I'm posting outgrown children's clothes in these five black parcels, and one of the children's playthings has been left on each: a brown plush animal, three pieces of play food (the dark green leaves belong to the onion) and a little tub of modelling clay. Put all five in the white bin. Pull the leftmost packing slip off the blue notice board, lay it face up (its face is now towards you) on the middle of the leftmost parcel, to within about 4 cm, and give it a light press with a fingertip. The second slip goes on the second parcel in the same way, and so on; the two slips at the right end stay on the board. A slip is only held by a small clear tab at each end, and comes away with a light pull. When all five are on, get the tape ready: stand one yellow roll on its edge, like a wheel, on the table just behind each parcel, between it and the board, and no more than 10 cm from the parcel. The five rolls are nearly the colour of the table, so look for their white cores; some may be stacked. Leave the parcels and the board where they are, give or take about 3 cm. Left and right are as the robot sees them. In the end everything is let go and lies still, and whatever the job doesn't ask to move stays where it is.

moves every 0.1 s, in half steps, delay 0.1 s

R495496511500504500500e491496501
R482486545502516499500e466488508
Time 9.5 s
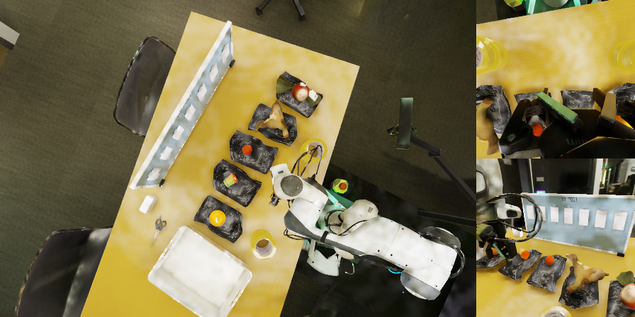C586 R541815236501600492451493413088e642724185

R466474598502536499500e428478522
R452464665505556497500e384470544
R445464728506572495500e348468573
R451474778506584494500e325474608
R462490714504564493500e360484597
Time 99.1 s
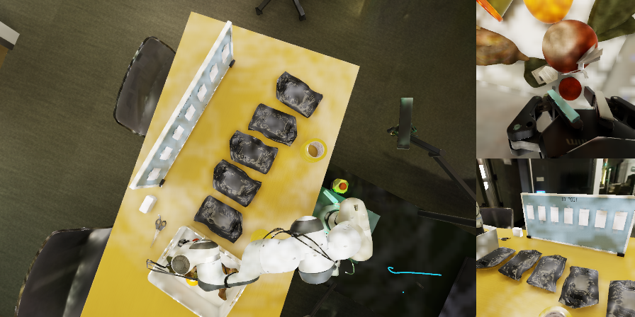C586 R447848171501600500406501533060e560746189

R507334504501498502500
R508326507
R499342531509484505500
R489364555517474507500
R479406575522462509505
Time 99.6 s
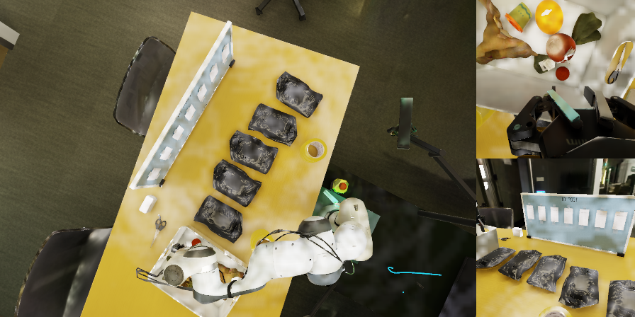C586 R446818174499600505405497530060e565741190

R474442584526456510505
R481472561519464506500
R481486561519460506500
R478490566522456509500
R469488581526450512505
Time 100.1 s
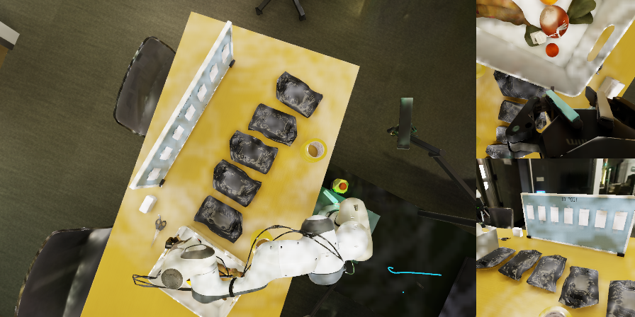C586 R441810188492598519401490508065e566740191

R467492586528448513505
R471494589528446513506
R475492591526444510500
R479492590526444510505
R481490588528444511500
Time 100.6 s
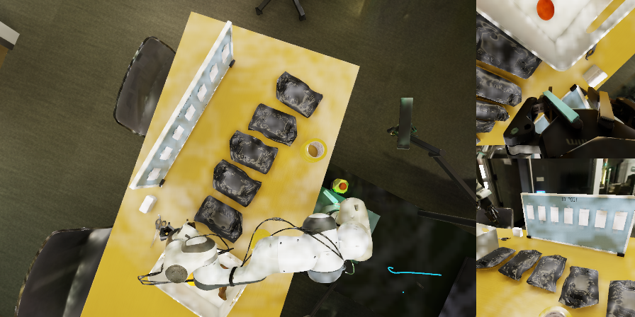C586 R433809206478591534404485478072e567740193

R484490587528444511506
R484490585528444511500
R487492584528444511500
R487492584528444511500
R488492582529444509505
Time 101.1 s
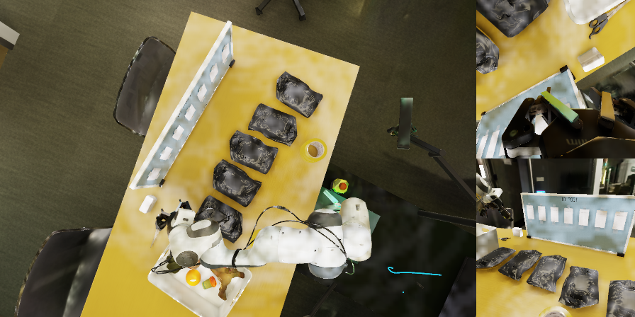C586 R425807225460581543416486448078e569738197

R488492580529444509505
R490490572527446508506
R494492561523452507500
R497492549521458506500
R503494526513468504500
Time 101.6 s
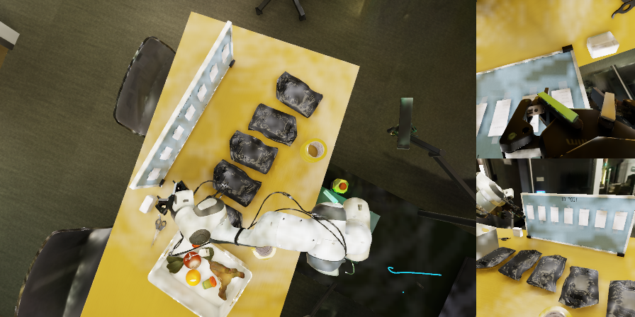C586 R420805241445571543433493426085e570737202

R503496518511472503500
R503496511510474503500
R500496513510474503500
R502498515510476503500
R502500515510478503500
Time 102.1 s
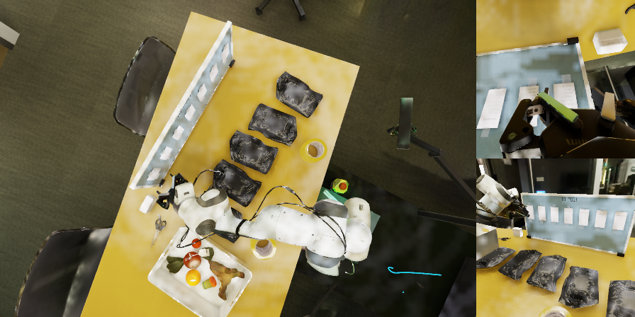C586 R419804245439568541441497419085e570737205

R500502513508480502500
R499502510508480502500
R497502510507480504500
R498502506505482504500
R501502502503486503500
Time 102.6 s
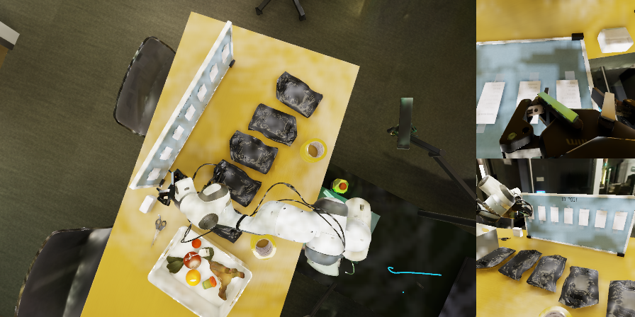C586 R418804249436566540446499416085e570738206

R503502497504488501500
R504502493502490501500
R504502493501490502500
R504502493501490502500
R506502495502492501500
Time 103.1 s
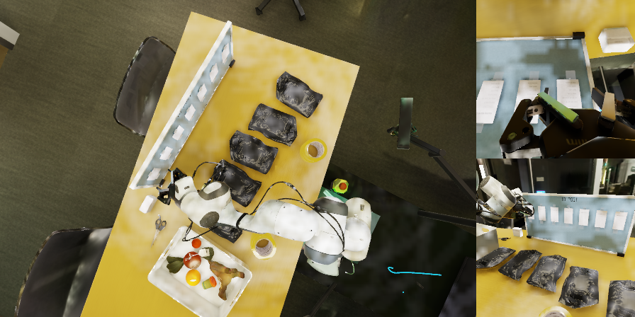C586 R417804249435565539449500414085e569738207

R506502500
R506498500
R504496499
R505496497
R505496497
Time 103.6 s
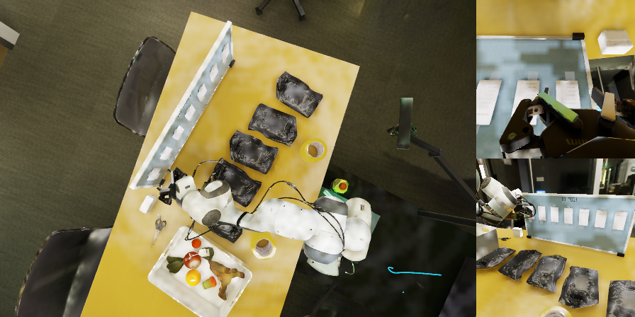C586 R418805249434564538451500413085e570738207

R505496497
R505496497
R504498499
hold
hold
hold
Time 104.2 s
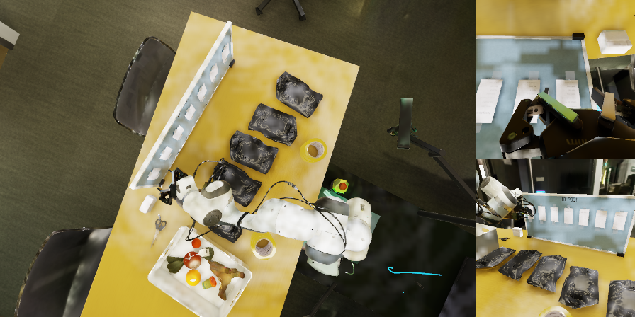C586 R418804249434564538451500413085e570738207

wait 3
R486498506
R475496513
R464496521
R457496525
R454502526
R459506519
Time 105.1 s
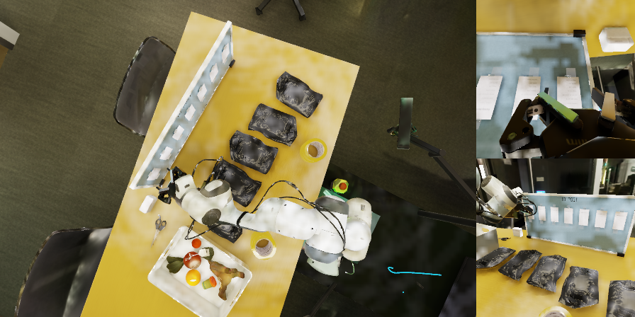C586 R416802250433564538451501413085e569738208

R459508517
R462508516
R462506516
R461506517
R461506517
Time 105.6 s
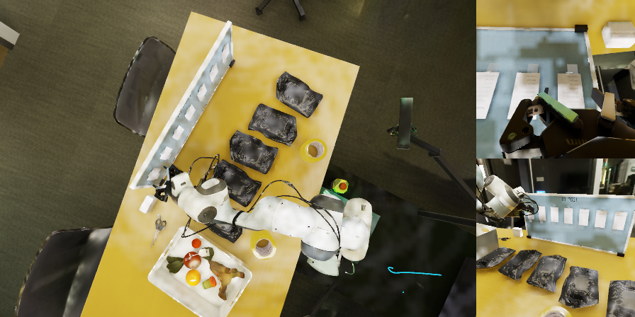C586 R413802252433564538451501413085e567741209

R467508513
R472510510
R477510508
R479510506
R481510507
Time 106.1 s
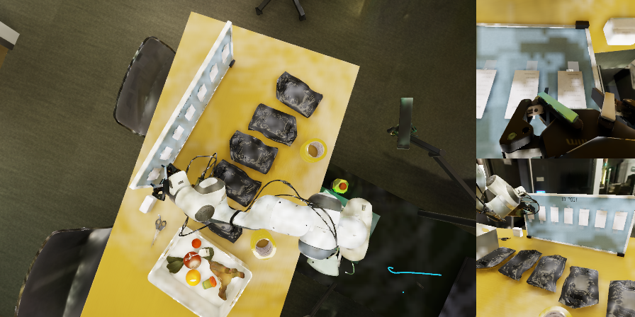C586 R411802253433564538451501413085e565742210

R482508505
R486504504
R491502503
R496498501
hold
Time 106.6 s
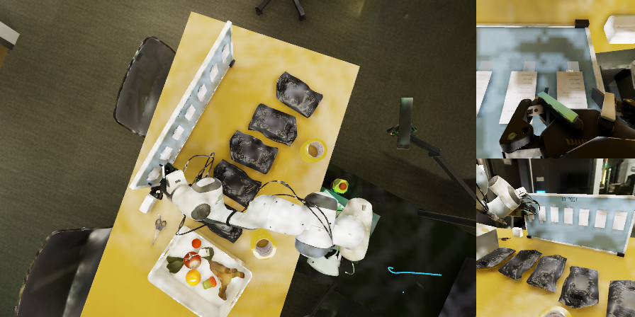C586 R409803254434565538450500413085e563744210

R502498499
R504498499
R504500499
R504500499
R504500499
R504500499
R504500499
R504500499
R504500499
R504500499
R504500499
R504500499
R504500499
R504500499
R504500499
R504500499
R504498499
R504498499
hold
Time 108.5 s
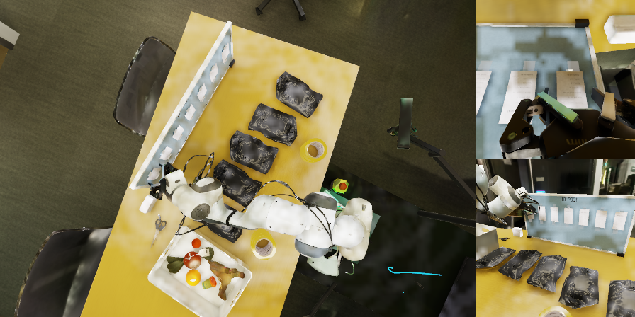C586 R409803254434565538450500413085e563744210

hold
R500500500500500500460
R498500499499500502460
R498500499499500502460
R498500499499500502460
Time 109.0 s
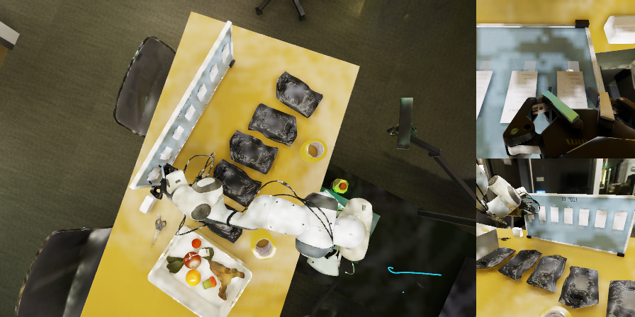C586 R409803254434565538450500413064e563744210

R498500499499500502460
R498498499499500502460
R498500501499500502460
R498500501499500502460
R498500499
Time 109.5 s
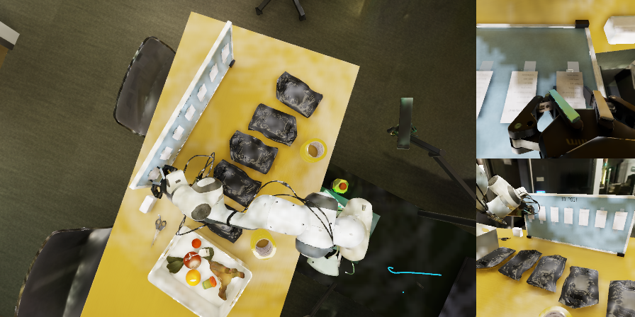C586 R409803254434565538450500413056e563744210

R498500499
R498500499
R498500501
R505500497
R513500491
R518500489
R523500486
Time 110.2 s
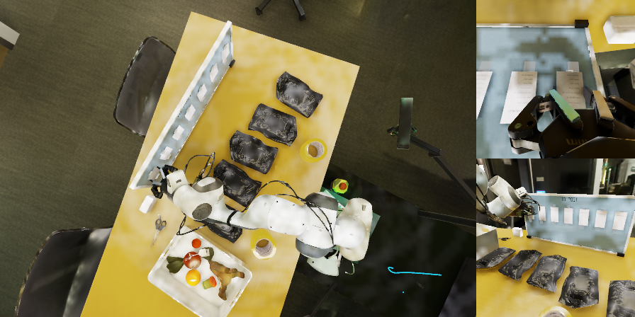C586 R410803254433564537451499413056e564743210

R523498486
R524498484
R523498486
R523498486
R517498491
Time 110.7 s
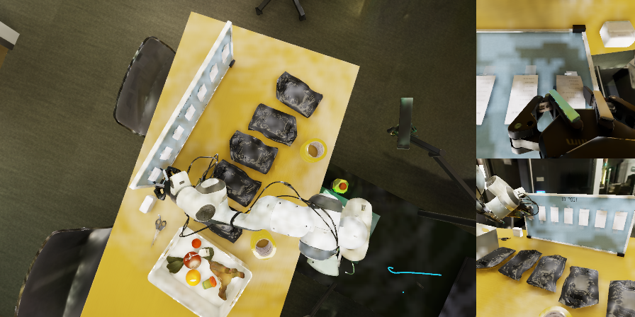C586 R413803251433565537451499413056e566741209

R512496493
R507496496
R505496497
R503496497
R503496497
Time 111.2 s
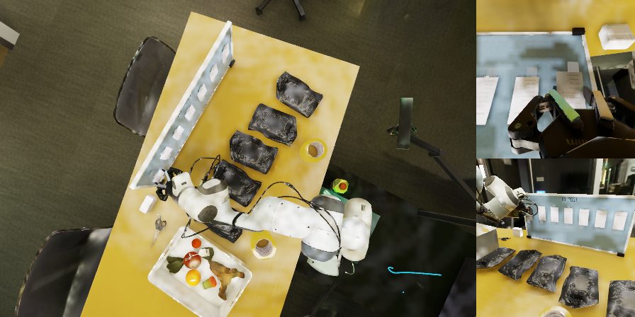C586 R414803251434565537451499413056e567740208

R501496496
hold
hold
hold
hold
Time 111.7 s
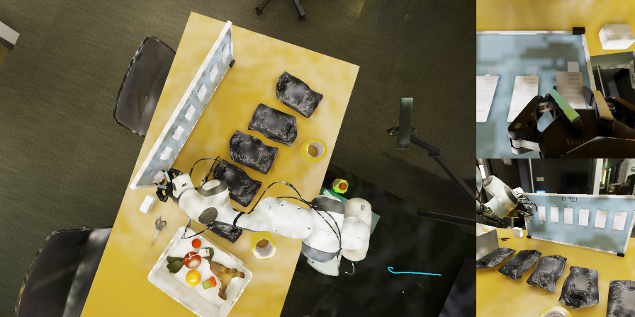C586 R415803250433564538451500413056e568739208

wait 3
R524512484492500485490
R546524466483500472490
R544522465485500473490
R556524454481498467490
R567530451478498462490
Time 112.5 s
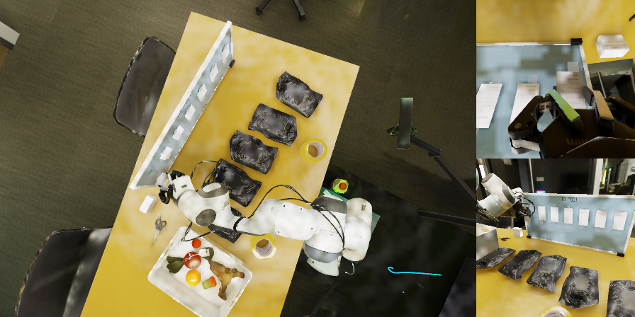C586 R419806246441573535449500414056e570738208

R555526462481496467490
R560528455477496466490
R567532451474496461490
R554528460478494468490
R554526454476494468490
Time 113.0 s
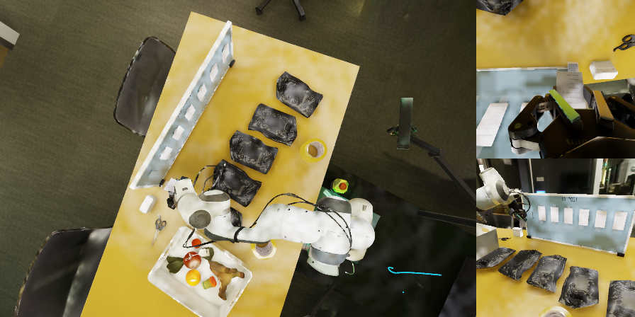C586 R431811239459587527447501415056e573735207

R558528449473494465490
R544522457478494470490
R546520453474494469490
R552522447471494464490
R539516455475494472490
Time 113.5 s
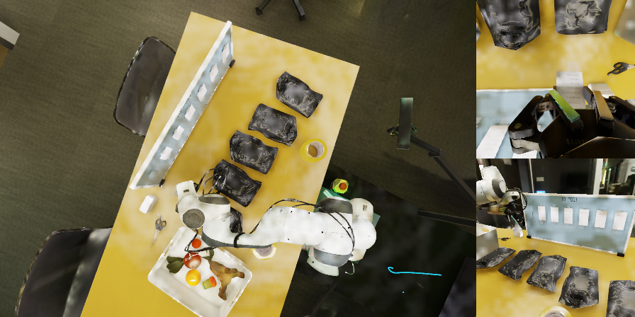C586 R442817232478596517446502416056e574735206

R538518451474494469490
R542526444469494465490
R529522452473494473490
R528526450469494470490
R534530443466496467490
